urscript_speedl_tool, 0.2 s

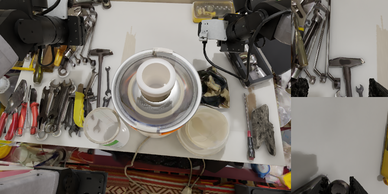R 222 515 372, -6 90 43, 8 -43 90, 22. L -213 414 340, 6 78 62, 100 0 -9, 56. Camera 600, -4 94 33, 100 4 0

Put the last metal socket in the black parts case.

speedl(in_tool([-0.090, -0.073, -0.013, 0.22, -0.26, -0.31]), a=5) # right
rq_move(213) # right
speedl(in_tool([0.000, 0.000, 0.000, 0.00, 0.00, 0.00]), a=5) # left
rq_move(102) # left
